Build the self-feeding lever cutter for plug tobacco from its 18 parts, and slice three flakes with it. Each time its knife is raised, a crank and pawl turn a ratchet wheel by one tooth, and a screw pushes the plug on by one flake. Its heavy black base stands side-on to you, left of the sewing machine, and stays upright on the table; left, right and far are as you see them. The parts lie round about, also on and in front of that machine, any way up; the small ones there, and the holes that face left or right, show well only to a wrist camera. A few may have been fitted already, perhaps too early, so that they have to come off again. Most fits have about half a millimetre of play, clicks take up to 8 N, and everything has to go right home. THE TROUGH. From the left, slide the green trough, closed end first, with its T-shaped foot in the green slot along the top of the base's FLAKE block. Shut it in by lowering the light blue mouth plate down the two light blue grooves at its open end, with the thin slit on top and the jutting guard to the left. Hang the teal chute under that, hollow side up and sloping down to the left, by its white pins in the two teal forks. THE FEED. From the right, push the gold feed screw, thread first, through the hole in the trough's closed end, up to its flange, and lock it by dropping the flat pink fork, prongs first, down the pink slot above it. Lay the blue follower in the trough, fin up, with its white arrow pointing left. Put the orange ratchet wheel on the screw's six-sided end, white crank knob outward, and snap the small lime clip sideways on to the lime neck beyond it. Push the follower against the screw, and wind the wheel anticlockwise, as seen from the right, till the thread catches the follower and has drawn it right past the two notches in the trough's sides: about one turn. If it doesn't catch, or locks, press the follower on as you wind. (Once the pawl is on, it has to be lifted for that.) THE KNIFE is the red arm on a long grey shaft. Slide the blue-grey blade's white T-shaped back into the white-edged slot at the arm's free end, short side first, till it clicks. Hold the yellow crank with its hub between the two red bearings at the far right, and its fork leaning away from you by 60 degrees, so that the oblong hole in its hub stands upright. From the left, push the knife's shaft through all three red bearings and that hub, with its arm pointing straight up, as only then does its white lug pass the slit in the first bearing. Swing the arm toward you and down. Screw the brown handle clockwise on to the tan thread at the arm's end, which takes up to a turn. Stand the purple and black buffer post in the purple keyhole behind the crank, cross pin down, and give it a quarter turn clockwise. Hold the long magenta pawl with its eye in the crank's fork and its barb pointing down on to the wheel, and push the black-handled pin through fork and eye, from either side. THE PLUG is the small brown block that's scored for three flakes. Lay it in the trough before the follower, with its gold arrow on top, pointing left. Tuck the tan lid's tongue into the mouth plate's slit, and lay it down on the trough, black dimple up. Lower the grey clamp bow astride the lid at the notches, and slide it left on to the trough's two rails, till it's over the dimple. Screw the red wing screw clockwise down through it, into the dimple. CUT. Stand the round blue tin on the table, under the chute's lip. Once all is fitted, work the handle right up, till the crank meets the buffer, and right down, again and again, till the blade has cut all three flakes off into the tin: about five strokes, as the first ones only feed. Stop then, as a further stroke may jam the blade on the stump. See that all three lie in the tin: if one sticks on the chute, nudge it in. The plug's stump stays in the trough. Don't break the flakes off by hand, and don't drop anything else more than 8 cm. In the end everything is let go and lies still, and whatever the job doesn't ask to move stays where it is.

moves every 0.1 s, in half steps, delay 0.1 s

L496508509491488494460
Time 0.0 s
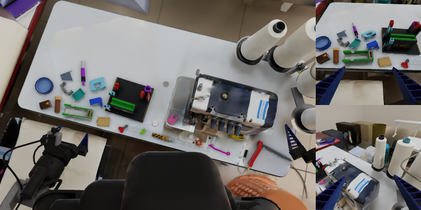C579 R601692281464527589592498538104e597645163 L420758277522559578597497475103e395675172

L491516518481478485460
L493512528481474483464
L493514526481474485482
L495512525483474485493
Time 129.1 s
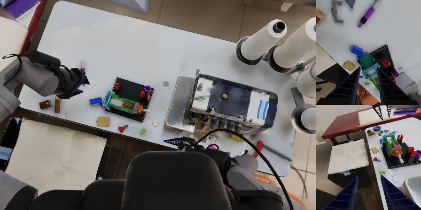C579 R501746260413541527539523589049e605693194 L430751316521596516565474571037e385659252

R505498507443550535500e471502442
R518506511430562541500e463498430
R532512517425570546500e455494423
R548524516421574547500e451486422
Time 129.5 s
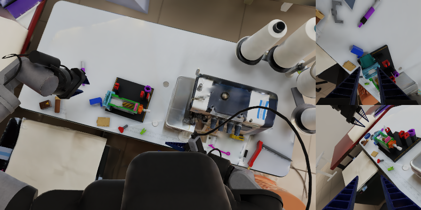C579 R503746262418532547553572544049e598692183 L430751316521596516565474571037e385659252

R559534513423576547500e448482426
R569540508433572543500e449478432
R567542500443564535500e455476443
R558538493456550526500e464480458
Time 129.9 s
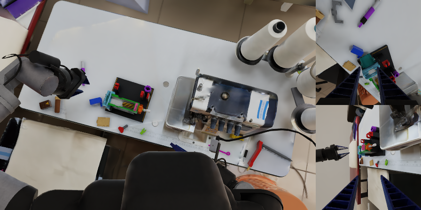C579 R516753263437537568531592478049e589689170 L430751316521596516565474571037e385659252

R535524493475530517500e477488476
R518512499491512506500e490496492
R506504501
hold
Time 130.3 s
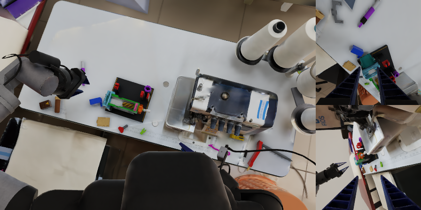C579 R520756262443541571520591464049e586687166 L430751316521596516565474571037e384659252

hold
hold
L519510482499488492487
L538520464495474485487
L546526453492472481492
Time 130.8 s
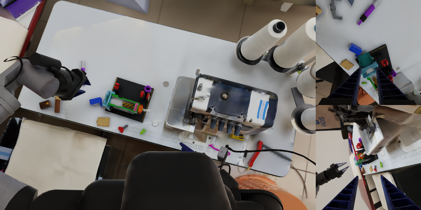C579 R520756262443541572520591464049e585687166 L434752313525595518556471578026e384660250

L546524453490472481500
L544524453490470481500
L544524453492470481500
L544524451492472481500
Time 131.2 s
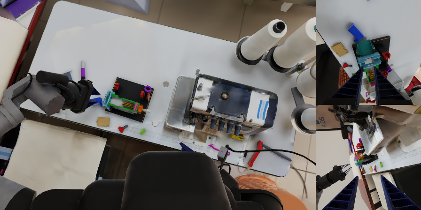C579 R520756262443541572520591464049e585687166 L442756306533593519535470588025e382661247

L544524451490472481500
L542524452490470481500
L542524452492470481500
L540526452492470481500
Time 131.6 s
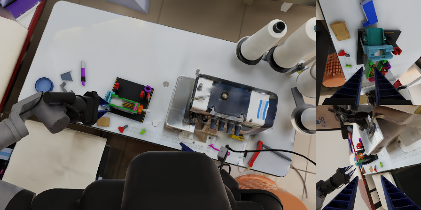C579 R520756262443541572520591464049e585687166 L452761296541588523507472596025e380665241

L540530454492470481500
L539532458492470481500e499554460
L540532462492470481500
L538532464492468481500
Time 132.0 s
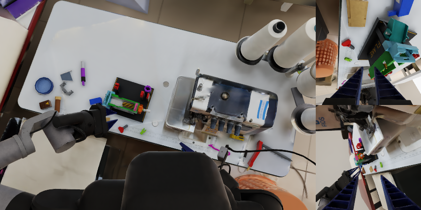C579 R520756262443541572520591464049e585687166 L459768289547584529482477596025e380674233

L538530464495468483500
L536530465495468483500
L534532463493468483500
L530532466493466483500
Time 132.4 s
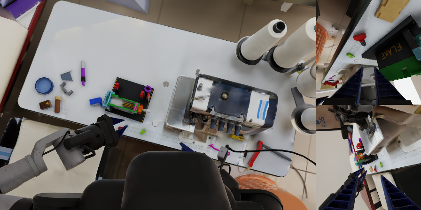C579 R520756262443541572520591464049e585687166 L467774282550579537458484589025e384688220

L528532466493466485500
L514520477495480493500
L512516479495482493500
L516516485497478493500
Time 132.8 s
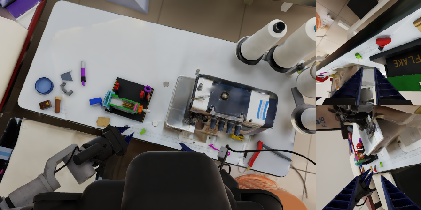C579 R520756262443541572520591464049e585687166 L472778278548576544442491581025e391697206

L520520474494478491500
L508512486497488494500
L506510489497490496500
L507508493497488496500e532514464
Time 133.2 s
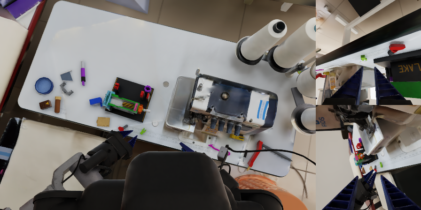C579 R520756262443541572520591464049e585687166 L475781275547575547433496574025e398702197

L510510486497488496500
L504510489497490496500
L504508491497492496500
L503506495500494498500
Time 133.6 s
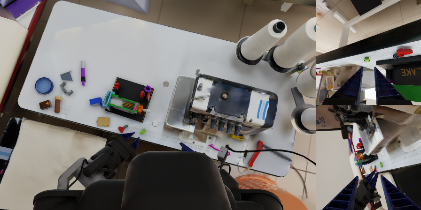C579 R520756262443541572520591464049e585687166 L477782272546574549428499569025e403704191

L505506493500494498500
L503506493498494498500
L503504495498494498500
L500504498
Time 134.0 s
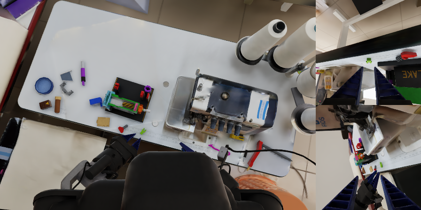C579 R520756262443541572520591464049e585687166 L478783272545574550425500566025e406704189

L497504496
L498502498
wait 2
L503510506
L508518511
